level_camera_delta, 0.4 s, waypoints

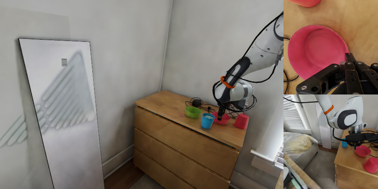R 563 466 845, 14 97 18, -58 23 -78, 1. Camera 516, 2 36 93, 100 -7 0

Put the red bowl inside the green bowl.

R456443516500492500499
